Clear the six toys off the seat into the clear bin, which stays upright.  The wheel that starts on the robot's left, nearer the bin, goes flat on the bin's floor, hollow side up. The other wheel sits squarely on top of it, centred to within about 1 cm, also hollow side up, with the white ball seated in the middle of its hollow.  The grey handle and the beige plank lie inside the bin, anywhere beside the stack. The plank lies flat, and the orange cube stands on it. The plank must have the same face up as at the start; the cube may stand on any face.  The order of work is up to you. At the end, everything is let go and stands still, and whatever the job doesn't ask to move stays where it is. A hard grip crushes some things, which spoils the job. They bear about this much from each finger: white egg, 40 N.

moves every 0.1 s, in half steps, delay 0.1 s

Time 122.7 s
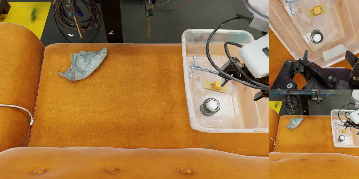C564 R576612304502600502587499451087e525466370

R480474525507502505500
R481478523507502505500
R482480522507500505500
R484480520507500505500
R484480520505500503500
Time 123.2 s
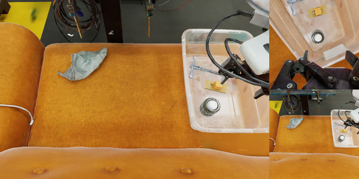C564 R575611305502600503587500451087e524464371

R487482515
R491486513
R494492508
R498498503
hold
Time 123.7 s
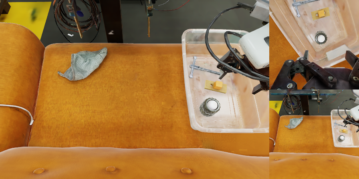C564 R573608308501600505587502450087e524461372

R502504497
R502504497
R503504495
R503504495
R503504495
R503504495
R503504495
R503504495
R503504495
R503504495
R502504497
R502504497
R501506498
R501504498
hold
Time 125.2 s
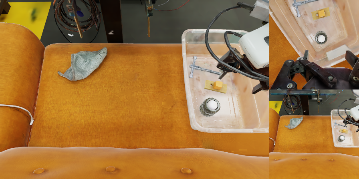C564 R573608308501600505587502451087e524461372

hold
hold
hold
hold
hold
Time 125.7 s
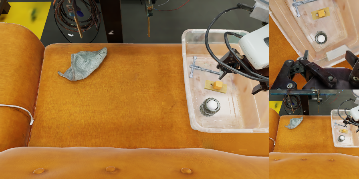C564 R573608307501600505587502451087e524461372

hold
hold
hold
hold
hold
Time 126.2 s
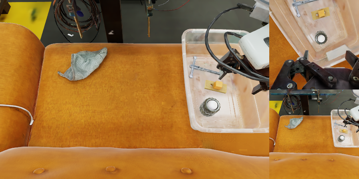C564 R573608307501600505587502451087e524461372

hold
hold
hold
hold
hold
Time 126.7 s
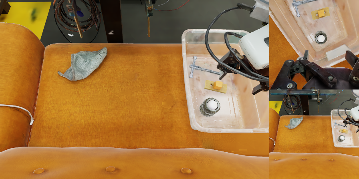C564 R573608307501600505587502451087e524461372

done
